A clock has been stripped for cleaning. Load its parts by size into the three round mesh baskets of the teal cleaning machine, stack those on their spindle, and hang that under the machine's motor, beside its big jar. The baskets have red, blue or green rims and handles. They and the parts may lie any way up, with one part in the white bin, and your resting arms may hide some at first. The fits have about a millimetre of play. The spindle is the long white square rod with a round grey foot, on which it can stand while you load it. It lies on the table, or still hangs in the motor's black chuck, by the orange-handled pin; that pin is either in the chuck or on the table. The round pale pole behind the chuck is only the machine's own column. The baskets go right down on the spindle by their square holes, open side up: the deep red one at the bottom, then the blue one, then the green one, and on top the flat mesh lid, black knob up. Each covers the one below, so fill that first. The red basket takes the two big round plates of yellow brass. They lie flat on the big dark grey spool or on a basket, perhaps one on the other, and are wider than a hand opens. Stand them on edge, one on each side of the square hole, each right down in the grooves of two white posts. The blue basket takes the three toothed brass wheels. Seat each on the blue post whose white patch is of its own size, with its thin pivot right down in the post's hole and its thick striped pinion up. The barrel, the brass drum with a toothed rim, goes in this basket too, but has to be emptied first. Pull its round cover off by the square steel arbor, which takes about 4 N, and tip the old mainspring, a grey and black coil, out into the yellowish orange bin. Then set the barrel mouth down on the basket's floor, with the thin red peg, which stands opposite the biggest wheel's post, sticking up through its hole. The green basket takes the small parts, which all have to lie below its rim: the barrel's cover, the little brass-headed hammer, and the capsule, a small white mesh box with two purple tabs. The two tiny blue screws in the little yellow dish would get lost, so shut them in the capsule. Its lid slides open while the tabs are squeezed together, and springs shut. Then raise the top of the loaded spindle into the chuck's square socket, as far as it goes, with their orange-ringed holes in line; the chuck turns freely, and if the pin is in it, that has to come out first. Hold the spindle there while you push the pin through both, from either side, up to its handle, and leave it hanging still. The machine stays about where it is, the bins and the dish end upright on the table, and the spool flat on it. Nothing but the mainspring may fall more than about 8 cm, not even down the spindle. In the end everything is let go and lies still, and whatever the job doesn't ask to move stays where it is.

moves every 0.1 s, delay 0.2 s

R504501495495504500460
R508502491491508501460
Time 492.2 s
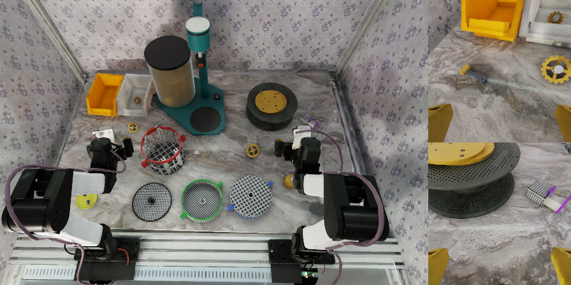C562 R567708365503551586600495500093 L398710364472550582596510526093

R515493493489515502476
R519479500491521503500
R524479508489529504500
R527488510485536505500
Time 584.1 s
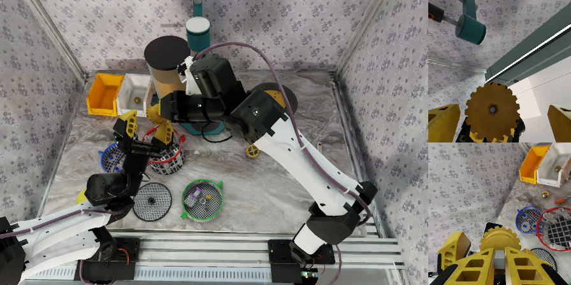C562 R465623338418547532557570544007 L458625337535445576433429479079

L508509504497502503500
L508508504497502503500
L508508504497502503500
L507506503498502503500
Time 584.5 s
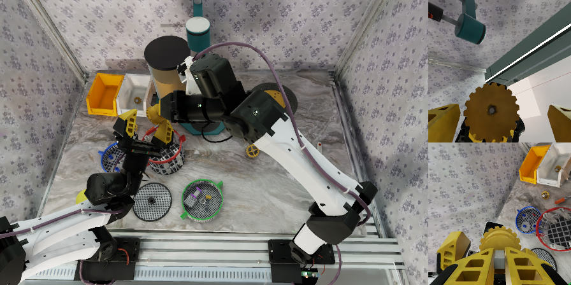C562 R465623338418547532557570544007 L458626337535446576433428480079

L505505502498502502500
L503503501
hold
hold
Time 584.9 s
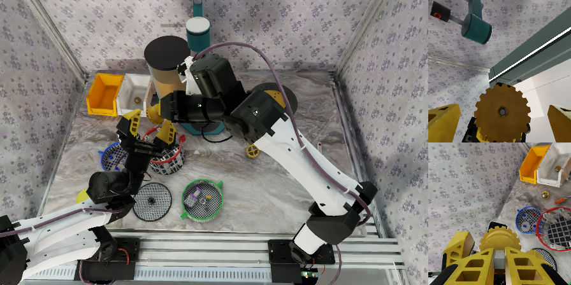C562 R465623338418547532557570544007 L460628338538448577435426483079

hold
L499499499
L499499499
L499499499
L499499499
L499499499
L499499499
L499499499
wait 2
L499499499
hold
L498499500
L498499500
L498499500501499500460
L499499500501499500460
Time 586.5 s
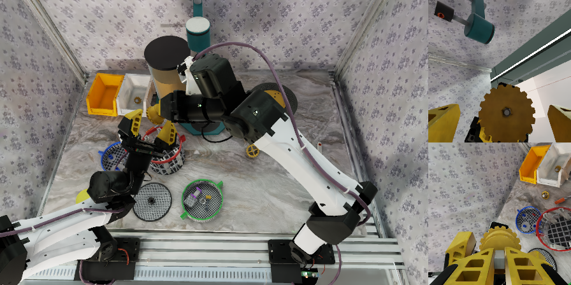C562 R465623338418547532557570544007 L460628338539449577435426483079

L499499499501499500460
L500500500500500501460
L500500500500500501460
L500500500500500500460
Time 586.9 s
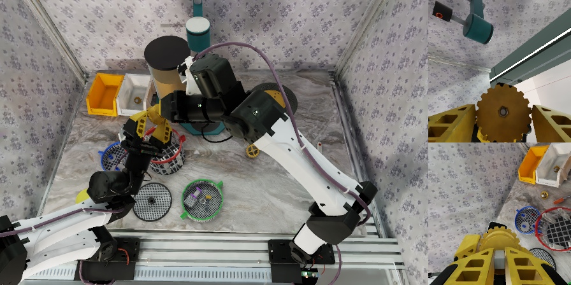C562 R465623338418547532557569544007 L460628338538448577435426483049

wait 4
R503500502
R506499504500500500493
R509497504501500499493
R511494502502499499493
R513492502
R515491501
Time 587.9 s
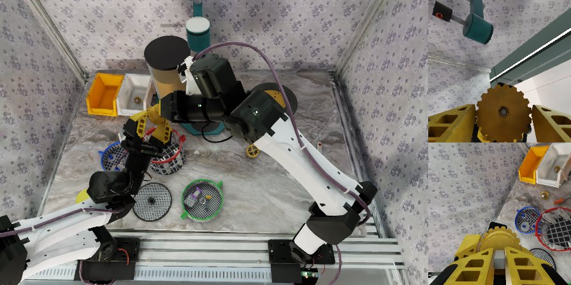C562 R465623338418547532557569545008 L460628338538448576435426483049

R518491502500500499493
R520491502499500498493 L499501501
R522490502 L499501501
R523493501497501497493
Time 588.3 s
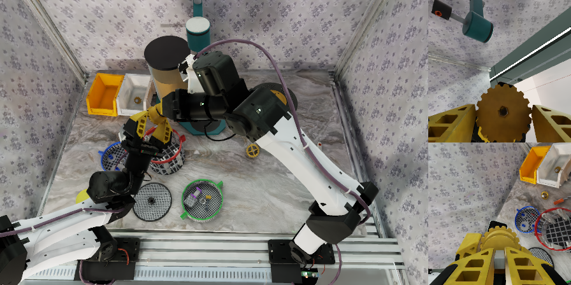C562 R468620339417546531556569547008 L460627338539448576434426483049

R523495502495501497493
R524496503494501497493
R519499501495501496493
R513505498495500496493
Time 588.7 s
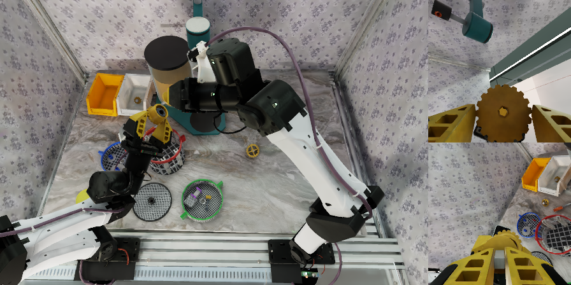C562 R473611340416542534554569548008 L460627338538448576434426483049

R509512496494499495493
R507516497494499494493
R507516498494500494493
R507515499495500495493
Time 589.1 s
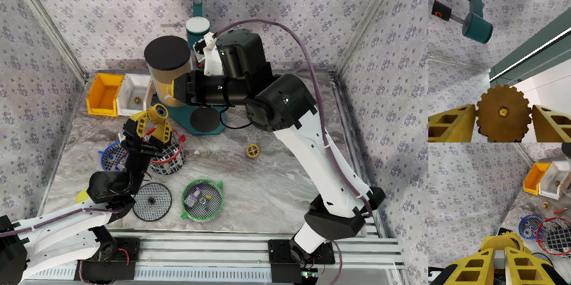C562 R474609340415542534553570548008 L460627338538448576434427483049

R507514499495500495493
R507514499495500495493
R506513500495500496493
R504509500497500497493
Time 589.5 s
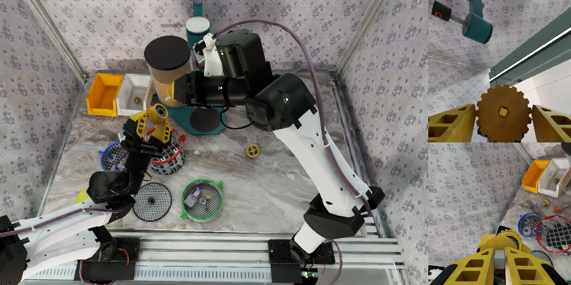C562 R475610340416544533555570547008 L460627338538448576434427483049

R502505500
R501503500
hold
hold
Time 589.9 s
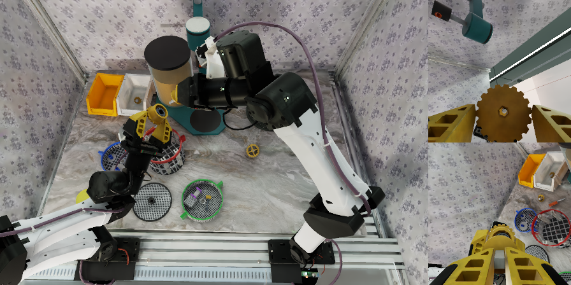C562 R476612339417547531556569545008 L460627338538448576434427483049

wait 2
R498503506499508502493 L500504508499499503490
R497505510497516503493 L500506516499497505490
R493525511492523501493 L496512536497492510490
R491533507491527501493 L493514552497489514490
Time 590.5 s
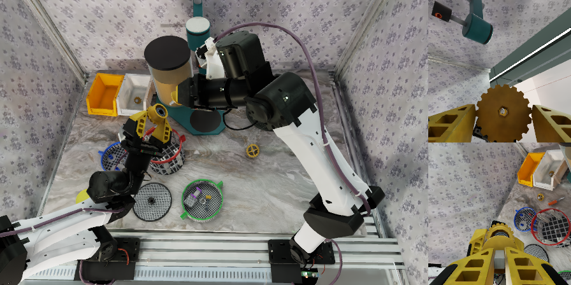C562 R476616341419550532559570540008 L459628339537449578435426482049

R491546501490530500493 L486516565496487515490
R493552500490533499493 L482518569495487514490
R498555498492535500493 L476522568494488513490
R502554497495536500493 L471524566493489512490
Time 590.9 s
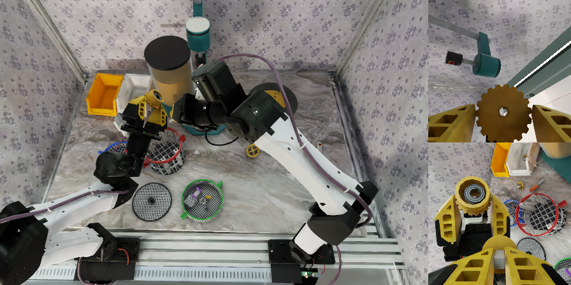C562 R471639339434564538573567514008 L452635360527459587450417477049

R510553494499537501493 L464525562493490511490
R515550492503538502493 L461527560493491510490
R522548487507537503493 L457530555492492508490
R527547485509536503493 L454532552492492507490
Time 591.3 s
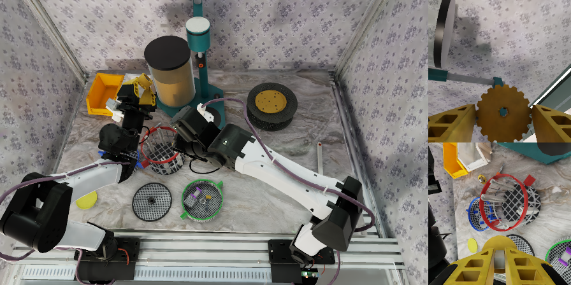C562 R472667333455576546581557486008 L438645381515471594463410478049

R529544484511531504493 L449533546492492506490
R529543483512527504493 L446534544492492506490
R527541488510520501493 L442537539491493505490
R524539492508514498493 L441538535491493504490
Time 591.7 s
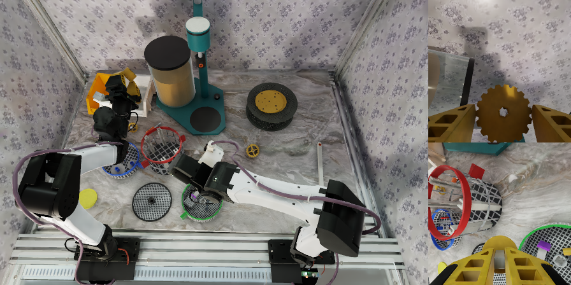C562 R480691323474578557580550467008 L419657397502482598471406483049

R514521501507510500493 L439540529491493502490
R508511504507507499493 L438541526492493501490
R503502504506505500493 L440539521493494501490
R504499504506505500493 L443536518494494500490
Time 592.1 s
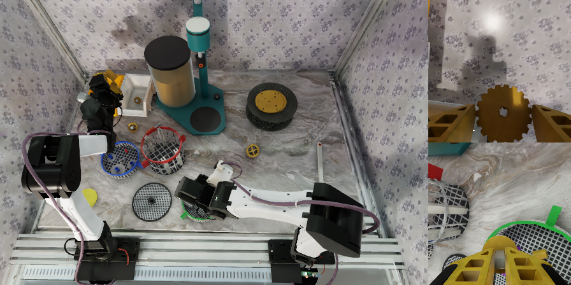C562 R486701320480578559578549462008 L397670407489492599475404490049

R505499503506504499493 L458527513496497500490
R506499502506504499493 L472518510498499500490
R506499502506504498493 L489509507
R507500502505504498493 L498503506
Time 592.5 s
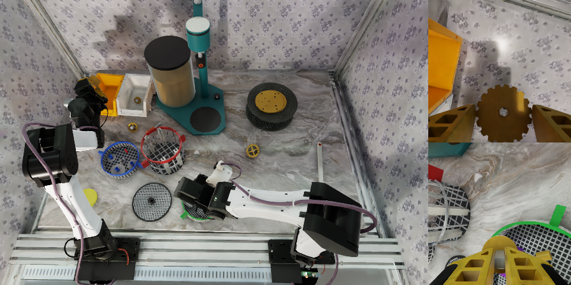C562 R485701321480577560577550461008 L379680410480499598475403494049

R507500502505503498493 L501501505501503501490
R506501502504503498493 L501501505
R504500502502502499493 L501502505
R501499501 L500502505
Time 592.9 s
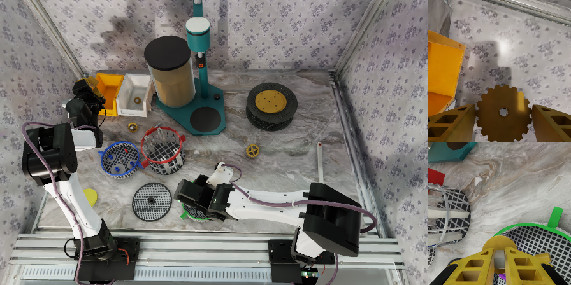C562 R486702321482575563577551461008 L379680411480500598475403494049

L500502503
hold
L499498500
L499497500
